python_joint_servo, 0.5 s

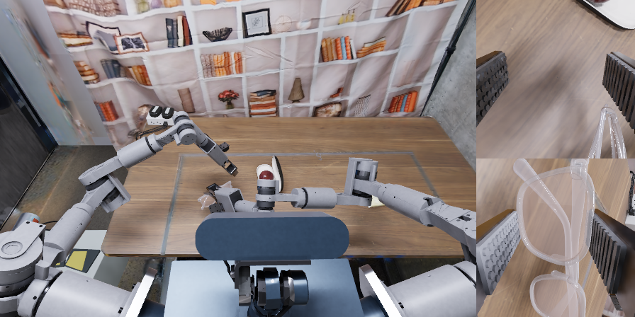R joints -33 98 30 -98 11 77 -27, 419 125 99, 58 50 -65, 56 34 76, 46. L joints 19 84 -46 -78 -61 82 -20, 543 62 122, 21 -39 -90, -78 -62 9, 64. Camera -147 36 917, 68 -1 -73, -1 -100 0
right.servo_j([-0.577, 1.709, 0.517, -1.717, 0.193, 1.338, -0.466])
right.gripper.move(0.046)
left.servo_j([0.323, 1.459, -0.803, -1.364, -1.067, 1.426, -0.344])
left.gripper.move(0.064)

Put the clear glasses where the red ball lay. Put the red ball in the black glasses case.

right.servo_j([-0.601, 1.814, 0.443, -1.394, -0.038, 0.876, -0.526])
right.gripper.move(0.040)
left.servo_j([0.218, 1.326, -0.915, -1.200, -1.295, 1.801, -0.279])
left.gripper.move(0.050)
